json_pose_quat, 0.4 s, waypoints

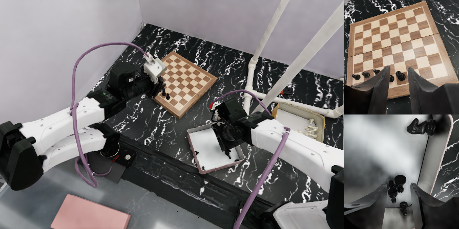R 202 -100 41, 30 13 -95, 73 -67 14, 34. L 284 216 155, 88 -38 -27, -44 -87 -21, 26. Camera -120 -10 712, 45 20 -87, 42 -91 1
{"right": {"position": [0.202, -0.100, 0.041], "rotation": [0.004, 0.900, 0.404, 0.164], "gripper": 0.034}, "left": {"position": [0.284, 0.216, 0.155], "rotation": [0.055, 0.758, -0.247, 0.602], "gripper": 0.026}}

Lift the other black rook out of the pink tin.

{"right": {"position": [0.209, -0.099, 0.025], "rotation": [0.001, 0.899, 0.404, 0.171]}}
